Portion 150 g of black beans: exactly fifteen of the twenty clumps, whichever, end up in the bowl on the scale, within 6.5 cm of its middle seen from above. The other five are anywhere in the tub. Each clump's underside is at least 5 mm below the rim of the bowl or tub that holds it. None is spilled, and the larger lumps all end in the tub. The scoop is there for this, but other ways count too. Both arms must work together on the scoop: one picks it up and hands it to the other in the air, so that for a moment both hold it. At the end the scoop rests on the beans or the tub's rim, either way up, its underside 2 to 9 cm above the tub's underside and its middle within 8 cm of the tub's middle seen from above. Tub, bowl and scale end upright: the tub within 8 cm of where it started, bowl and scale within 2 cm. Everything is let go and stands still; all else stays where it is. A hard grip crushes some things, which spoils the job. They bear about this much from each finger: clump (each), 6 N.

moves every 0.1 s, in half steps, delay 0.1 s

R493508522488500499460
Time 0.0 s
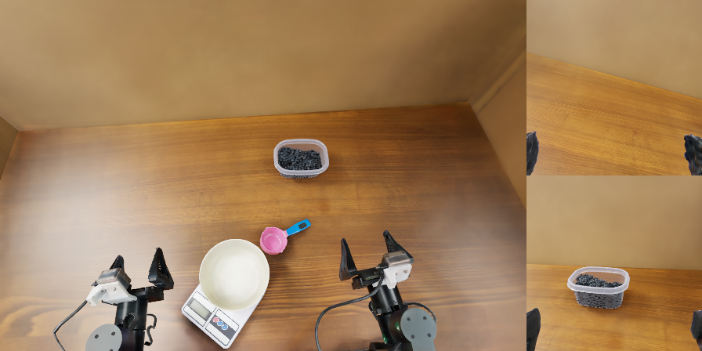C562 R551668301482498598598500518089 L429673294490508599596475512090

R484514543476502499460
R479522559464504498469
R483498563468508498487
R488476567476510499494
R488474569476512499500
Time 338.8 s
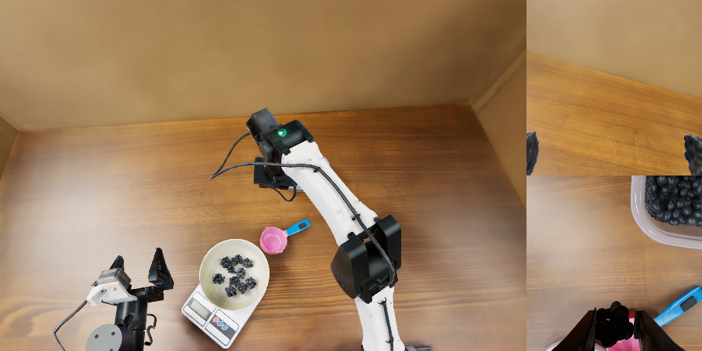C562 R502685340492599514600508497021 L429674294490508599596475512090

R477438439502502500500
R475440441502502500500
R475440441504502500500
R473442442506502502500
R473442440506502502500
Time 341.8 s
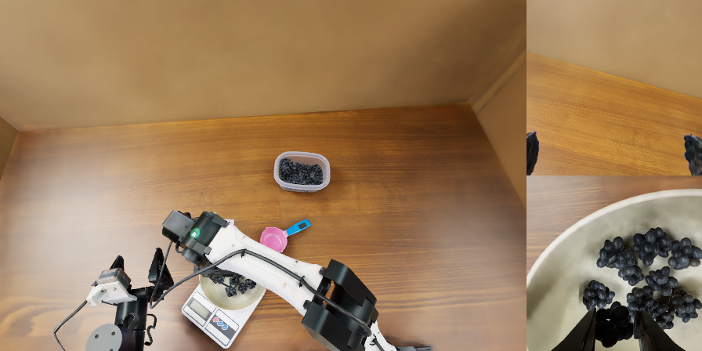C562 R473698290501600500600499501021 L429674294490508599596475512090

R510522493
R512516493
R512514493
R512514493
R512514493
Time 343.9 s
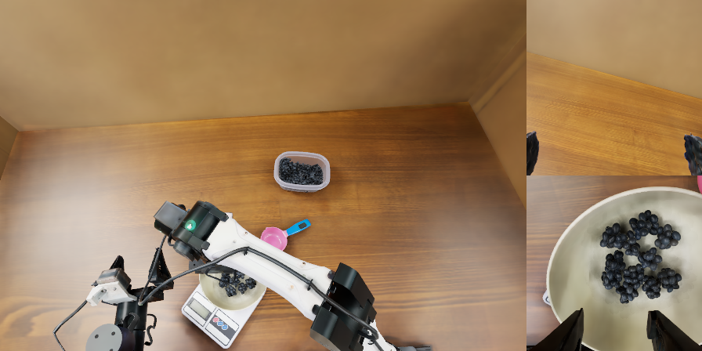C562 R474686290502600499600498501036 L429674294490508599596475512090

R551466563506492500500
R549470565508488502500
R549470567510486505500
R549470567512486505500
R551470565512486505500
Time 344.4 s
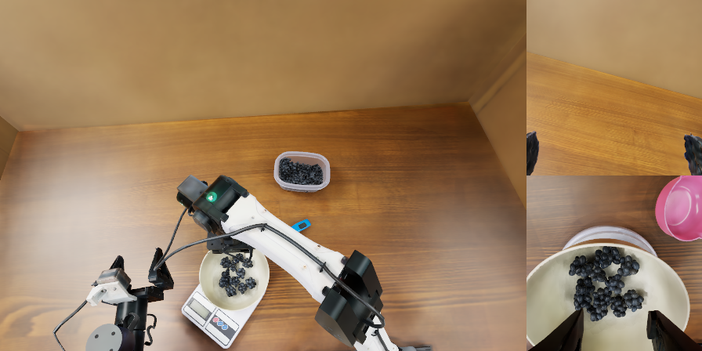C562 R483684301504600498600496503036 L429674294490508599596475512090

R553470565512486505500
R553472563512486505500
R555472563512486505500
R555474561512486505500
R555476561512486505500
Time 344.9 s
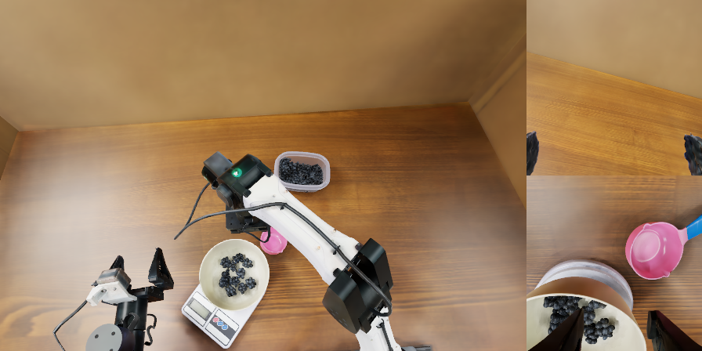C562 R491685312503600501600497507036 L429674294490508599596475512090

R555478559512486505500
R553480559512486503500
R553480557512486503500
R553484559512486503500
R553490561510486503500
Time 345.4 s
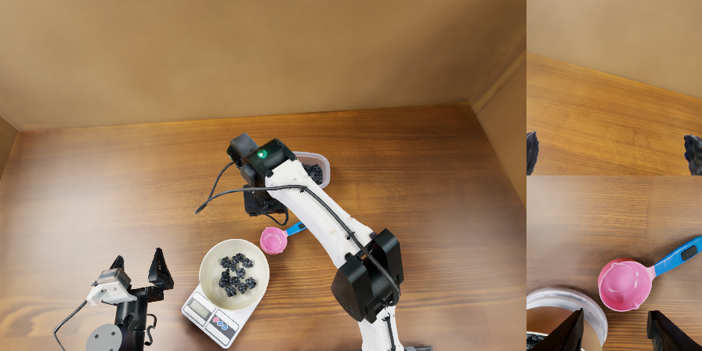C562 R500685323501600505599498512036 L429674294490508599596475512090

R553496559510486501500
R551502561508486500500
R549508561508486500500
R551512563506486500500
R549514563506486500500
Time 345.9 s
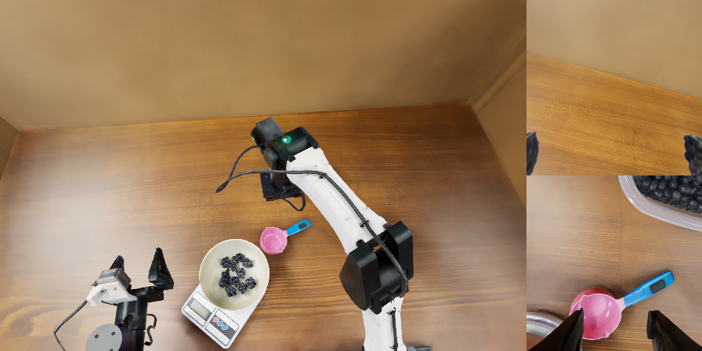C562 R509687334499599510599499516036 L429674294490508599596475512090

R547510565508486500500
R542504568510486503500
R540500572512486503500
R542500570510486505500
R543504566510486505500
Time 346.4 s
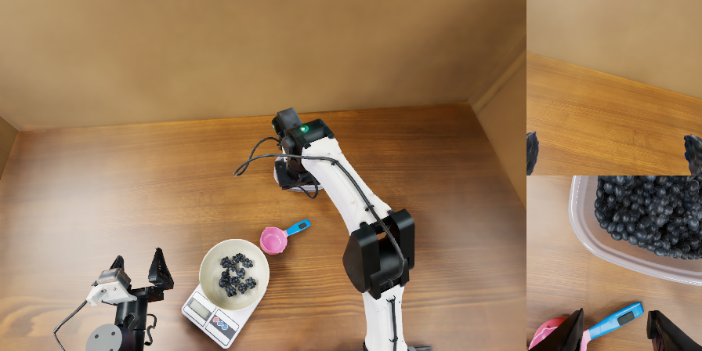C562 R518692345499599512598498521036 L429674294490508599596475512090

R539510560508486504500
R531512550506488504500
R522512541504488504500
R512510537506490504500
R506506536508494506500
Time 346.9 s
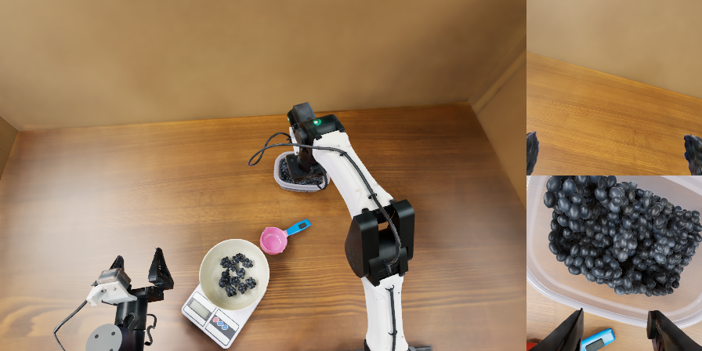C562 R525697353500599513597497526036 L429674294490508599596475512090

R502502532508496506500
R505502528508496506500
R505504526506496506500
R507506522504496504500
R507512520502498504500
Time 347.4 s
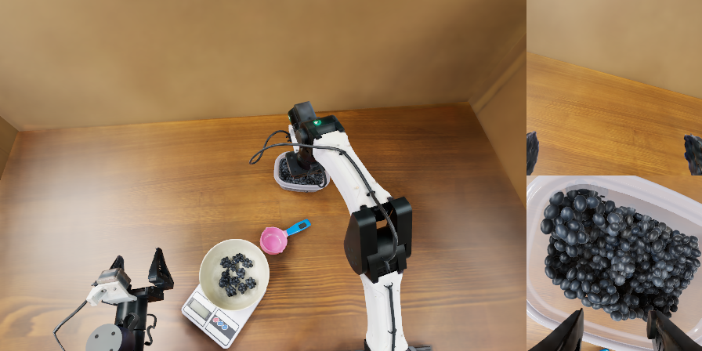C562 R525699357498598517596497527036 L429674294490508599596475512090

R507508520504498504500
R507502516
R509498513
R510498509
R510498509
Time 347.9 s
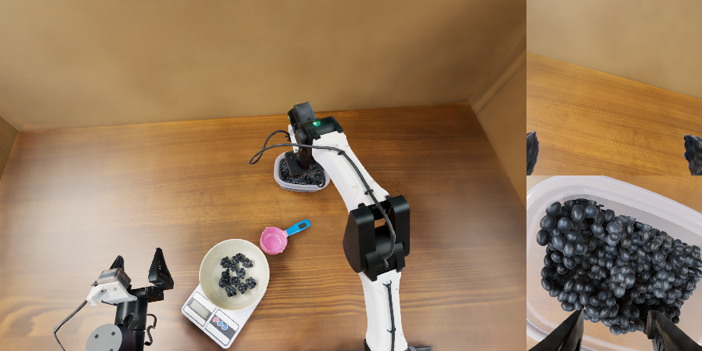C562 R524700358498598518596497527036 L429674294490508599596475512090

R510500509
R508498506
R502498506
R498498504
R496498504
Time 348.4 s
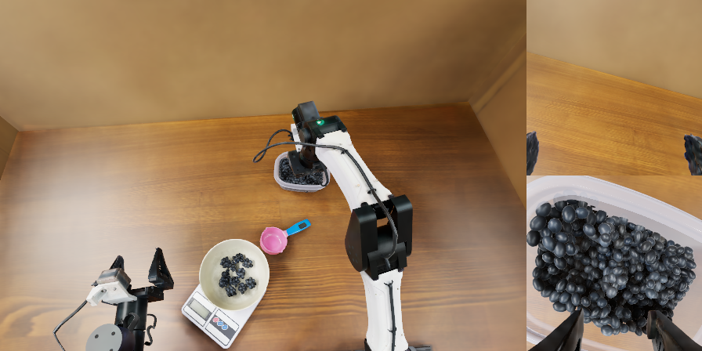C562 R526701359497598518596498527036 L429674294490508599596475512090

R498496504
R498494504
R498494504
R500494504
R500496502
R500496502
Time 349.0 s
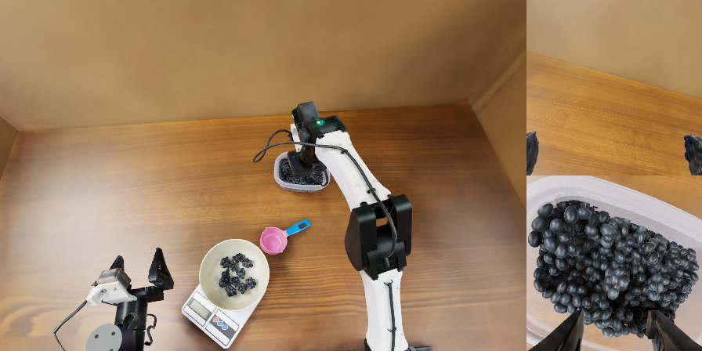C562 R526701359496598518596499528036 L429674294490508599596475512090

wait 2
R502512492496500500495
R505526484494500498495
R503536488494500498500
R503548488492500498500
R503550490492500498500
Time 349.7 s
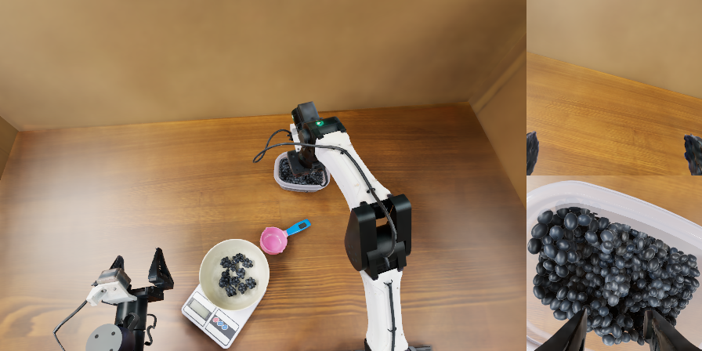C562 R525702361496598520596499528032 L429674294490508599596475512090

R503556488492500498500
R505558486490500497500
R505554484490500497500
R505544482490500497500
R505542482490500497500
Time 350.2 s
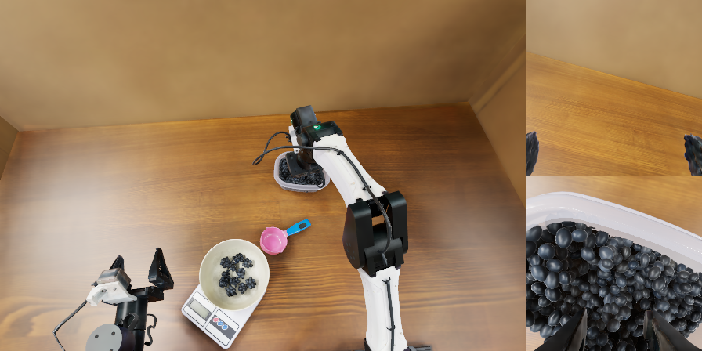C562 R525707362495598521596499527032 L429674294490508599596475512090

R505542484492500498500
R505542484492500498500
R505542482490500497500
R505542482490500497500
R505538484492500498500
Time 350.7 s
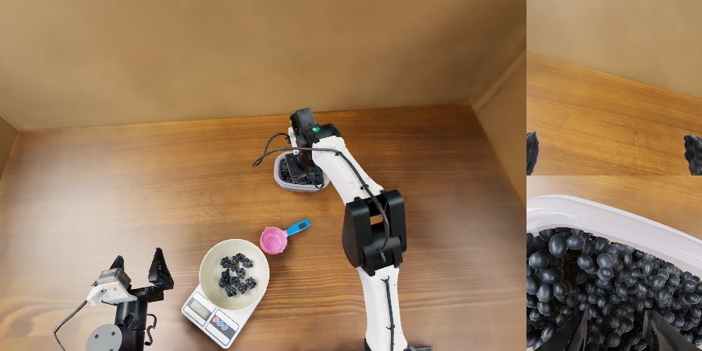C562 R524709363495597522596499527032 L429674294490508599596475512090

R505536484492500498500
R505532482490500497500
R505532480490500497500
R505528480490500497500
R505524480492500498500
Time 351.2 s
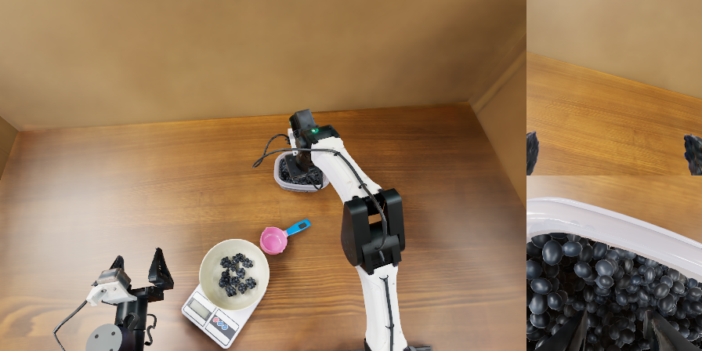C562 R524711364495597522596499527032 L429674294490508599596475512090

R505524482492500498500
R505524480492500498500
R505520484494500498500
R505514488
R502506496
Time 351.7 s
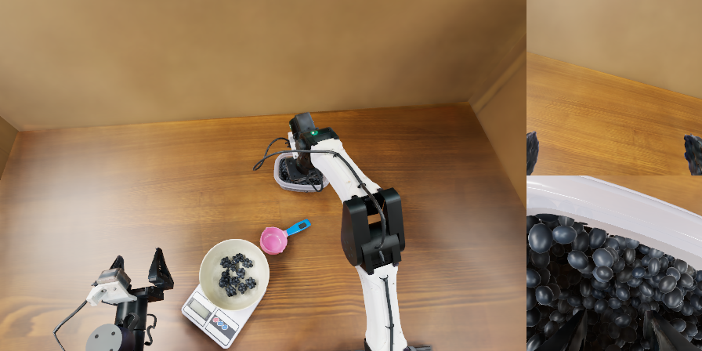C562 R525713362496598519596499528032 L429674294490508599596475512090

hold
hold
hold
R500500498498500500495
R500500498498500500495
R502500498498500500495
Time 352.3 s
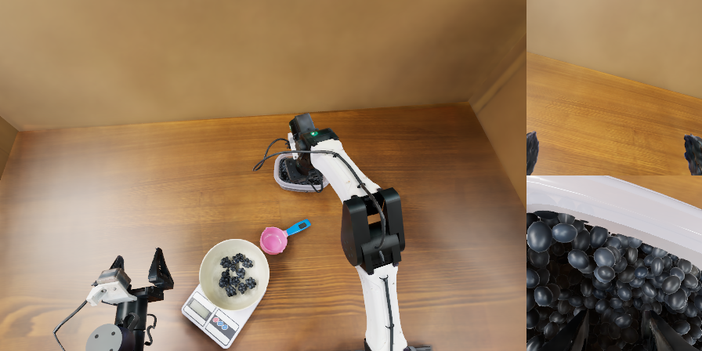C562 R525714361495598519596499528029 L429674294490508599596475512090

R502500500500500500495
R502500500500500498495
R504500498500500498495
hold
hold
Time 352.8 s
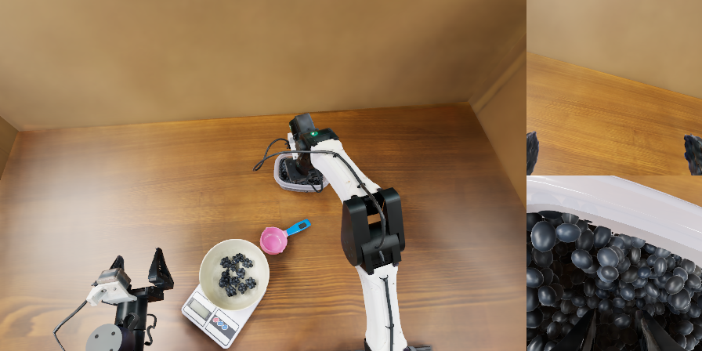C562 R524714361495598519596500528021 L429674294490508599596475512090

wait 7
R502496502
R500492502
R500492502
R500490504
R500484506504500500500
R500478508
R498468508508500502500
R497458510510500503500
R497458510508502502500
R498460508508500502500
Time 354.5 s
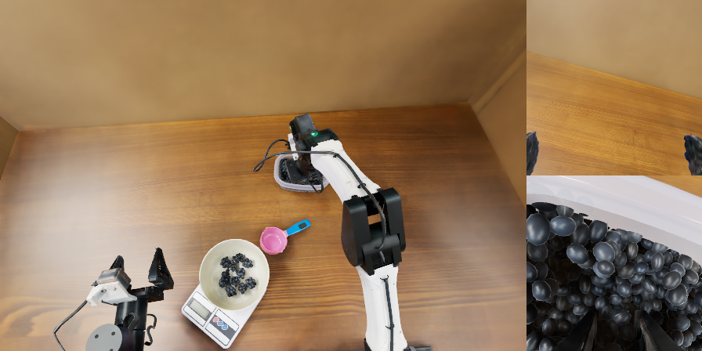C562 R525714361496598518596499528021 L429674294490508599596475512090

R495460512508500504500
R493460512510500505500
R493460514510500505500
R493460512508500504500
R493464512508500504500
R493470514508500504500
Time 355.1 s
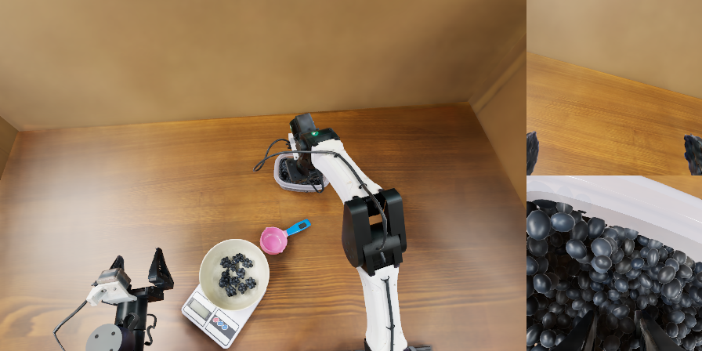C562 R525713360497598519596498528021 L429674294490508599596475512090

R493476514508500504500
R493484510504500504500
R494490508
R496494506
hold
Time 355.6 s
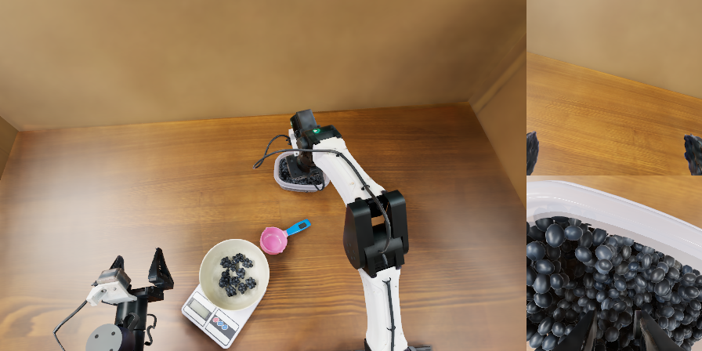C562 R525709362496598522596498528021 L429674294490508599596475512090

hold
R498504498
R498504498
R498504498
R498504498
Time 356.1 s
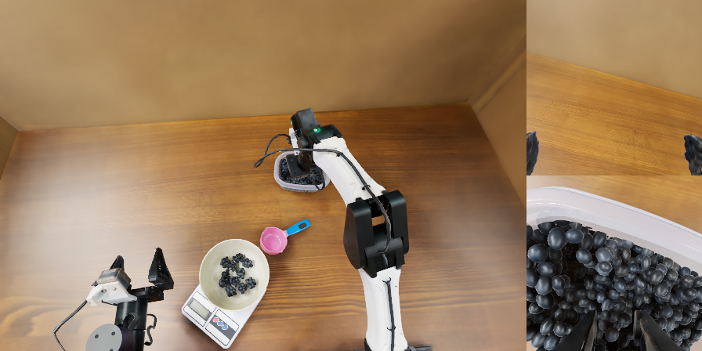C562 R525709362495597522596499528021 L429674294490508599596475512090

R500504500
R500504500
R500504500
R500504500
R500504498
R500504500
R500506498
R500508498500500500510
R500512498498500500510
R500518496496500498505
R500524496
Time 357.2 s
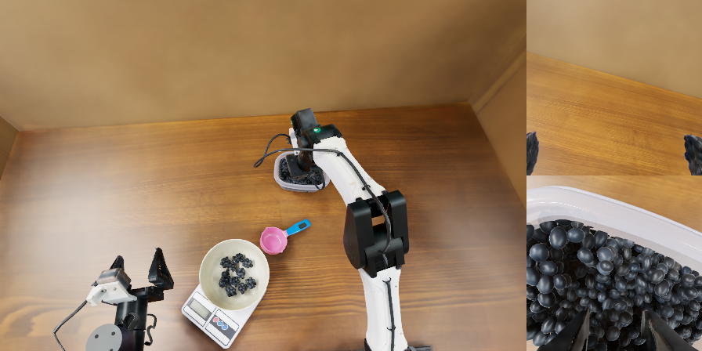C562 R525709362495597522596499528030 L429674294490508599596475512090

R500524496
R500530494494500498500
R502536494494500498500
R502538494492500498500
R502540492492500498500
R502540492492500498500
R502536494494500498500
R500534494494500498500
R502534494494500498500
R500534494494500498500
R500534494494500498500
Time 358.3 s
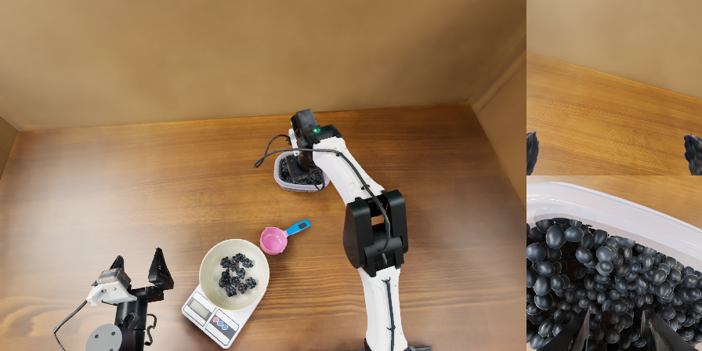C562 R525710362495598521596499528030 L429674294490508599596475512090

R502530494
R500520494
R502510494
R500508494
R500508494
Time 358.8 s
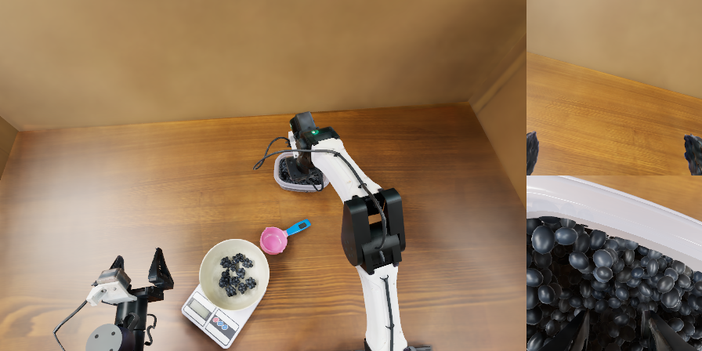C562 R525713362495598519596499528030 L429674294490508599596475512090

R500506494
R500502496
hold
hold
hold
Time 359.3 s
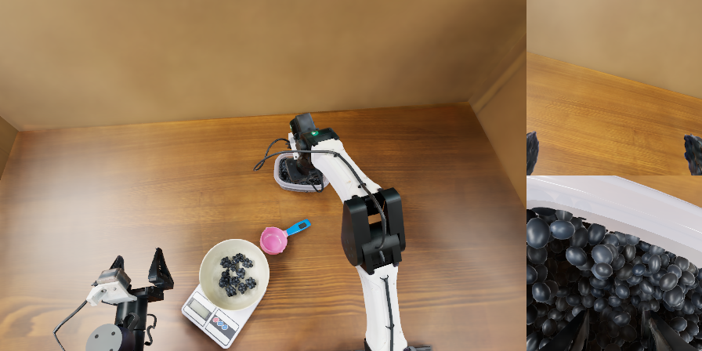C562 R525714361496598519596499528030 L429674294490508599596475512090

R500500500500500500489
R500500500500500500489
R500500500500500500494
hold
hold
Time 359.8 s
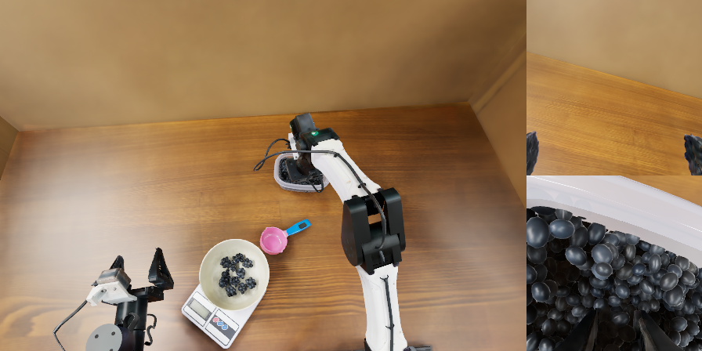C562 R525714361496598518596499528020 L429674294490508599596475512090

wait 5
R500490502
R498482504504500500500
R498470506506500502500
R498458508508500502500
R495444516514500505500
R493428524520500505500
R491408526522500507500
R489388527522500507500
R481384517518512509500
R474386509513524511500
R468396500509534515500
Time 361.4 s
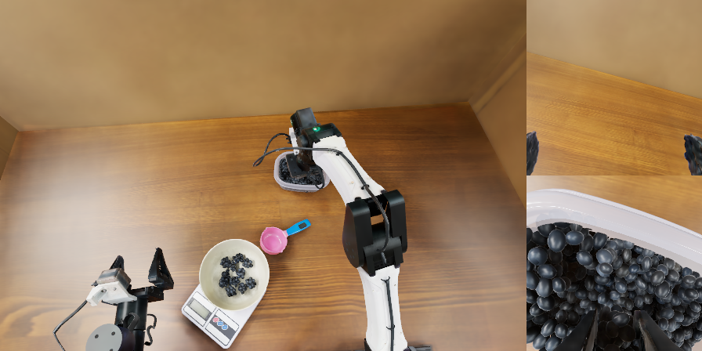C562 R525708362495598521597499525020 L429674294490508599596475512090

R458406496509536517500
R458416498511534517500
R466420498511530515500
R472422499509526513500
R476422499509522511500
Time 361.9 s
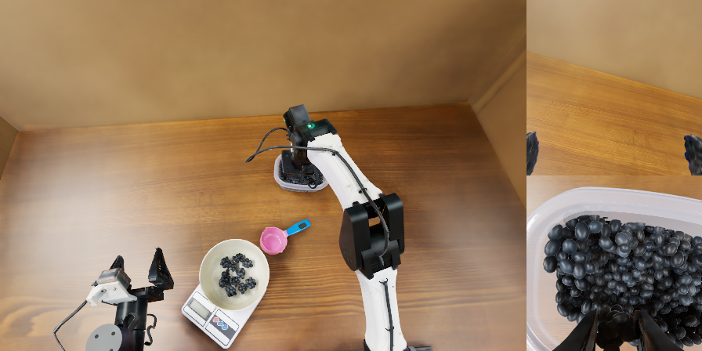C562 R521704359495598518600504506020 L429674294490508599596475512090

R474422501511520511500
R474426499509518511500
R474426497509518511500
R478428503514514509500
R482432507514508509500
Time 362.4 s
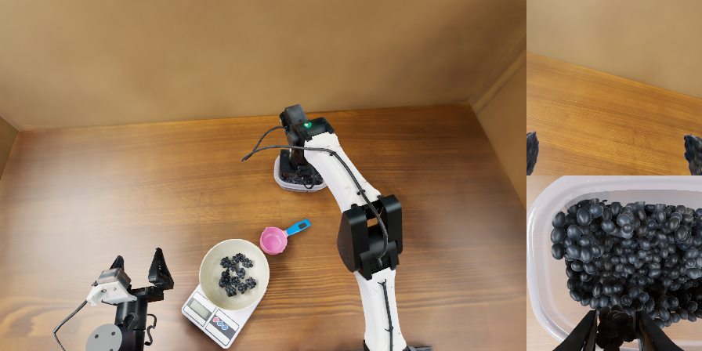C562 R519702356496599515600505494020 L429674294490508599596475512090

R484432507514504507500
R486434507514502507500
R485434509516502507500
R485434509516500507500
R486440507512500505500
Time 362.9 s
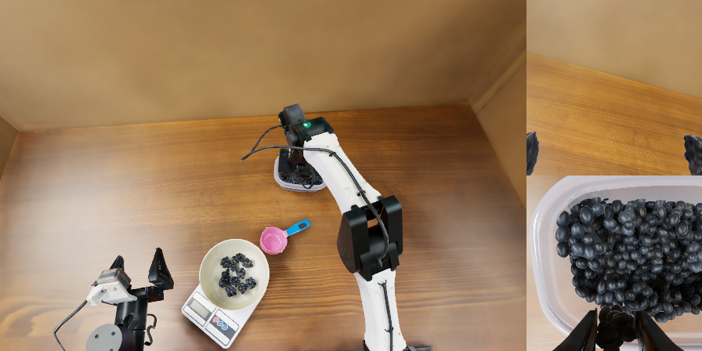C562 R518699356495598517599507492020 L429674294490508599596475512090

R490462505508500504500
R496490504
R502508498
R502512496
R502512498
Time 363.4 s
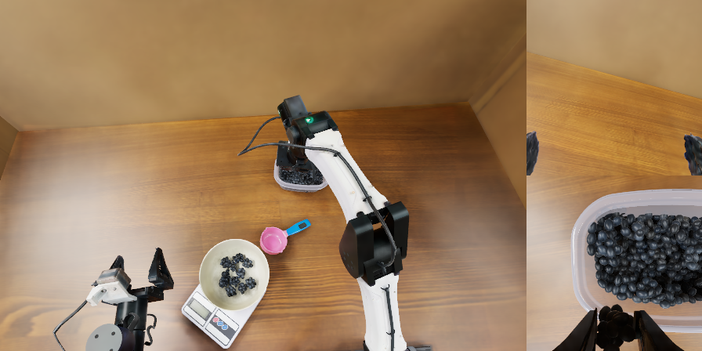C562 R516692357492597522599510492020 L429674294490508599596475512090

R504512498
R504512498
R502512498
R504512498
R504510498
R504510498
R502510498
R502510498
R502510498
R502510498
R502510498
R502510498
R502510498
R500508498
R500506500
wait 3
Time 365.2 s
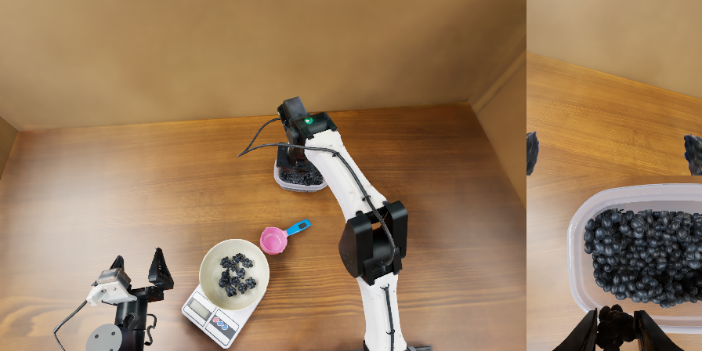C562 R516693357493598521599509492020 L429674294490508599596475512090

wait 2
R489494479500498498500
R480490461498498498500
R471478446498498498500
R461450446504498500500
R461430446508500502500
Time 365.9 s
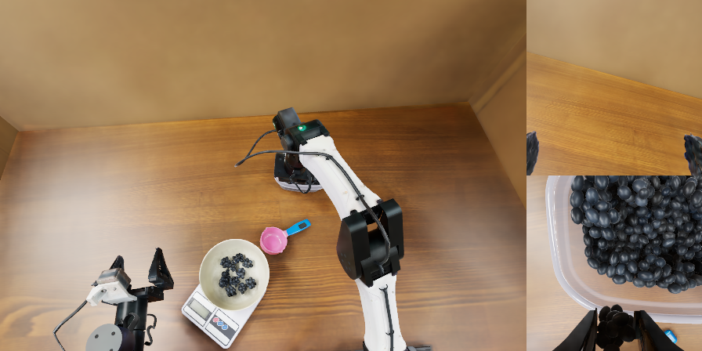C562 R514699349495599512600506494020 L429674294490508599596475512090

R465428446510502503500
R469436444508502500500
R469446440506502500500
R471450440504502498500
R473450440504502498500
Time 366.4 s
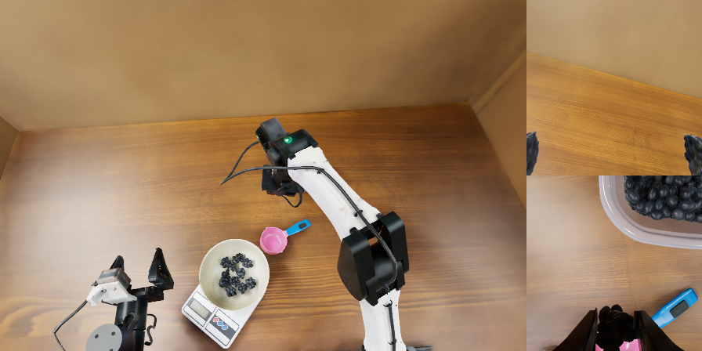C562 R507694338495599511600506495020 L429674294490508599596475512090

R473448442506502498500
R475450441506502498500
R475452441506502498500
R475456441506504498500
R475458441504504498500
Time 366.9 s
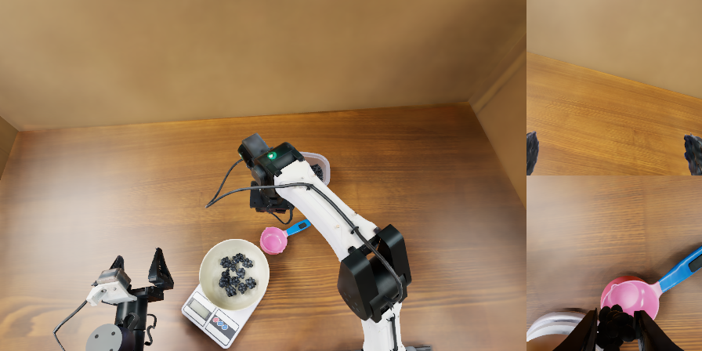C562 R501691325497600506600503497020 L429674294490508599596475512090

R475460441
R475462441506502500500
R475464439504502500500
R475464439
R475466439504504500500
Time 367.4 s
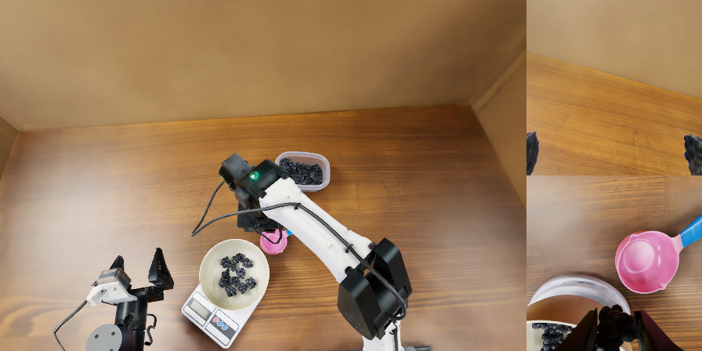C562 R495690312499600502600501498020 L429674294490508599596475512090

R475466439504504500500
R475468439502504500500
R479472435502502500500
R482478433500502500500
R485490435500504498500
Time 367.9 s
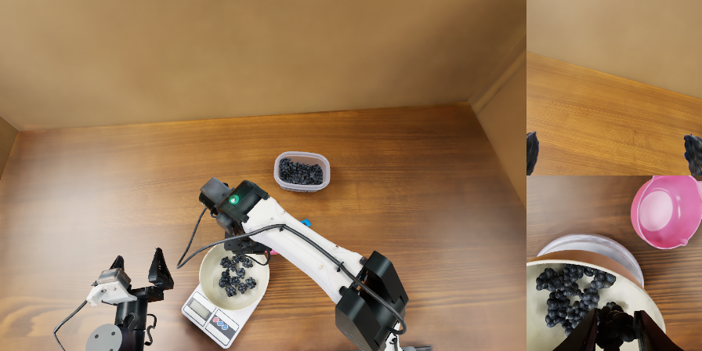C562 R489690299503600498600497500020 L429674294490508599596475512090

R487502439500504500500
R491514451
R492514466504504504500
R491508478506504506500
R487500487508504508500
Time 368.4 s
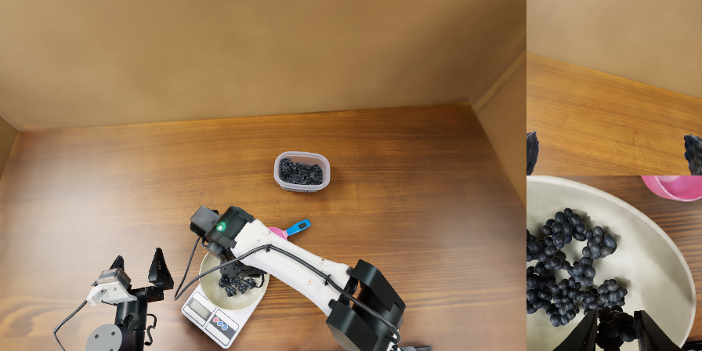C562 R489697288509599494600491500020 L429674294490508599596475512090

R482496493507504510500
R480492497509502511500
R482492497507502510500
R484492495507500510500
R484492495507502510500
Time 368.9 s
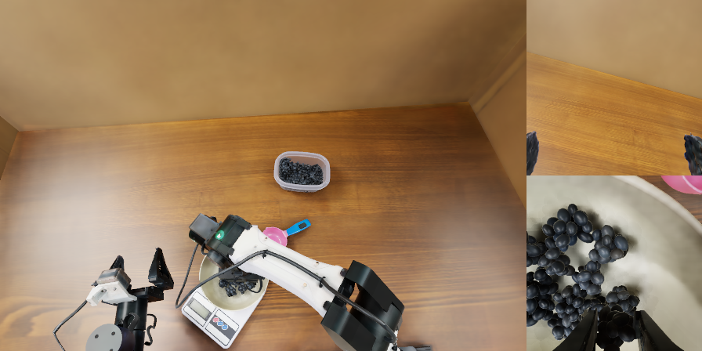C562 R487701287507600496600493499020 L429674294490508599596475512090

R484492495507500510500
R484486497508500508500
R488482497508500508500
R488480499506502508500
R490478499506502506500
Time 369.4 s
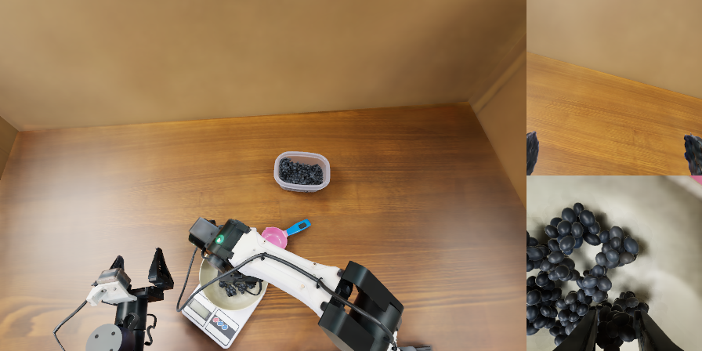C562 R486703286505600496600495499020 L429674294490508599596475512090

R490476499506500506500
R490476499506500508500
R490478501506500508500
R492482502506500506500
R496490502
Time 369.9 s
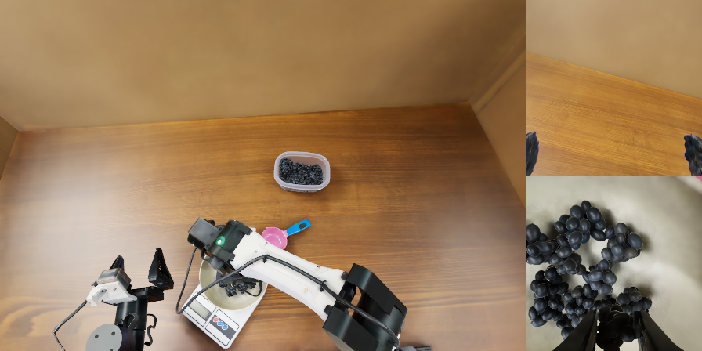C562 R485701286503600498600497498020 L429674294490508599596475512090

hold
hold
hold
R494496506502500502517
R487492509504500504517
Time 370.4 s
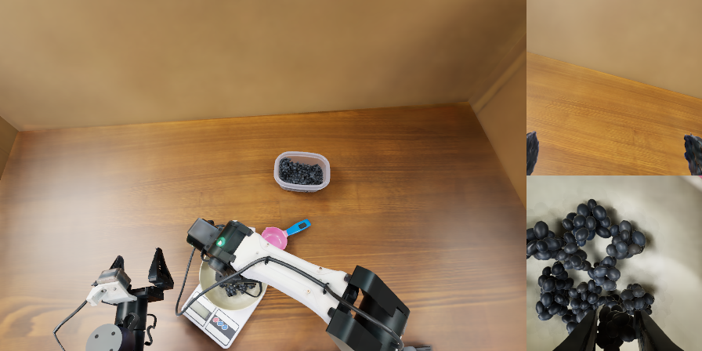C562 R484701286502600499600498498024 L429674294490508599596475512090

R485470513506500506509
R485448517506500508500
R485430521508500508500
R489420519506500506500
R499422520504500504500
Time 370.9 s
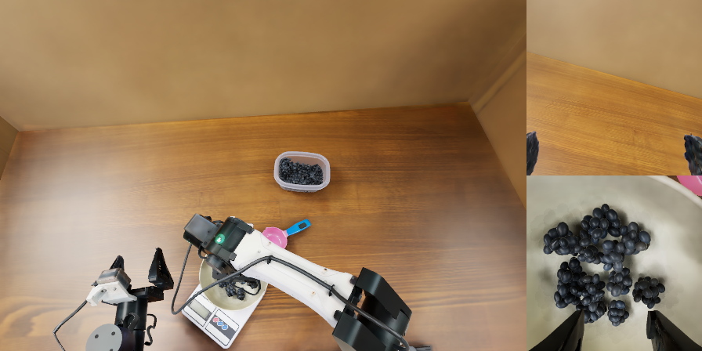C562 R483695287500600500600500498036 L429674294490508599596475512090

R505426524
R520436533502500500500
R532442544502500498500
R543460558
R547476565504498498500
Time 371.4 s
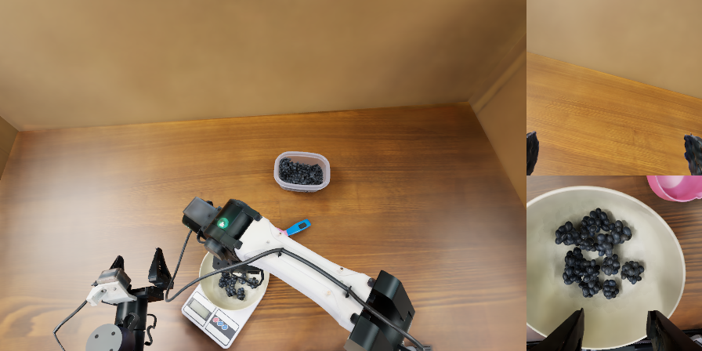C562 R486683290501600499600499497036 L429674294490508599596475512090

R549486567
R546488569504494498500
R542490570506494498500
R544492570506494498500
R544498570504494496500
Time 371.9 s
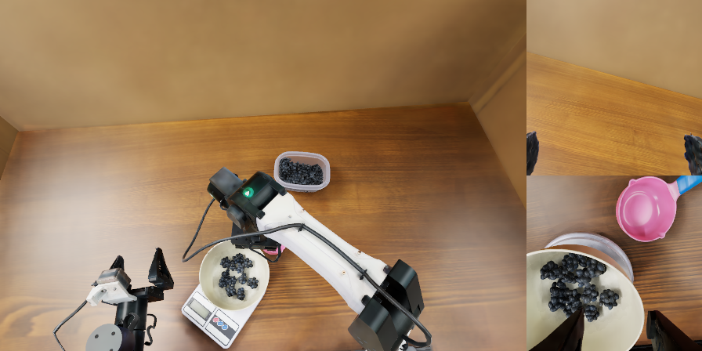C562 R496680303500600501600500494036 L429674294490508599596475512090

R546502573504494496500
R544508572502494496500
R546518571500494494500
R544522570500494494500
R544522570500494494500
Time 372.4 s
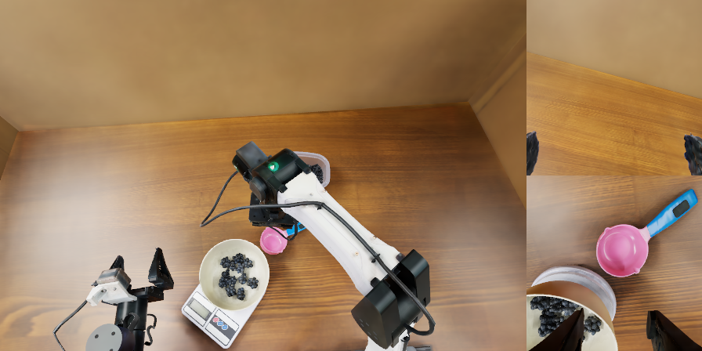C562 R503680314499600504600501493036 L429674294490508599596475512090

R544524570500494494500
R544526572500494494500
R546528573500494494500
R544530574502494494500
R544530574502496496500
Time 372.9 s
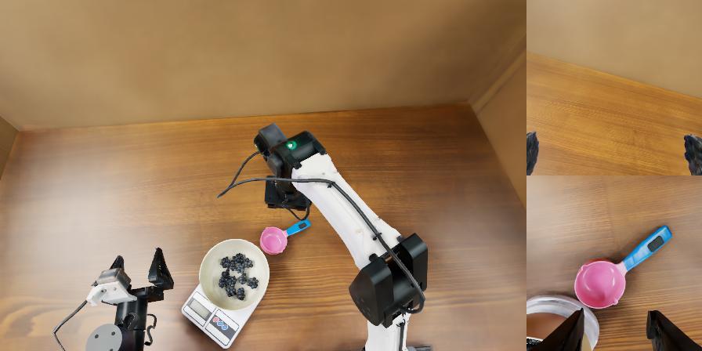C562 R512682325501600504600500493036 L429674294490508599596475512090

R544532574502496496500
R546532575502496496500
R546534577502494496500
R546534575502494496500
R546534575502496496500
